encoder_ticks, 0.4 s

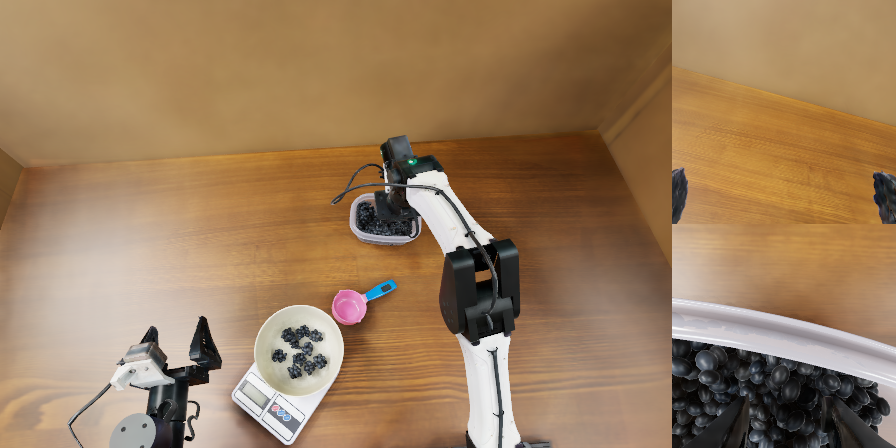R joints 10 139 120 -59 1 8, 516 -161 52, 21 1 -98, 4 -100 -1, 32. L joints 4 2 2 -5 2 -14, 246 259 195, 100 3 -8, 5 -97 25, 88. Camera 71 -4 865, 47 -2 -88, -7 -100 -1
2165,3631,3410,1382,2065,2137,32,2091,2072,2068,1996,2069,1889,88

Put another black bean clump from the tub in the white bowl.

2162,3634,3378,1401,2071,2138,31,2091,2072,2068,1996,2069,1889,88
